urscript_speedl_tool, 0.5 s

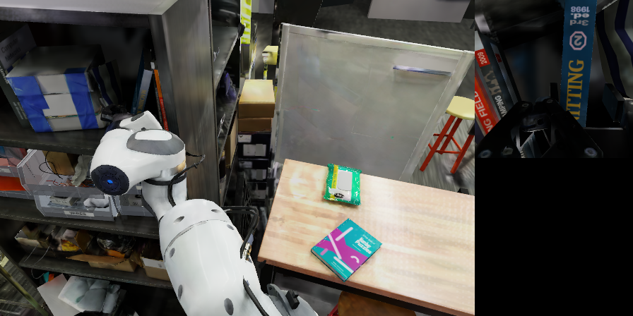R -280 452 722, -14 16 98, -93 -36 -8, 52. Camera 1052, 0 66 75, 100 0 0

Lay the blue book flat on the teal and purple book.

speedl(in_tool([0.002, -0.003, 0.001, 0.01, 0.00, 0.00]), a=5)
rq_move(219)
